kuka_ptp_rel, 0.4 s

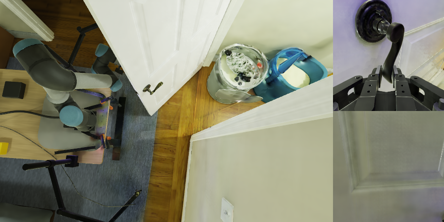R joints -137 -72 134 -191 -131 148, 390 325 150, 80 -16 -58, -48 43 -77, 17. Camera 564 -143 1323, -1 18 -98, 100 5 0

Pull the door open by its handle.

PTP_REL {A1 0.31, A2 -0.12, A3 -0.17, A4 0.06, A5 -0.26, A6 0.31}
GRIP(67.3)
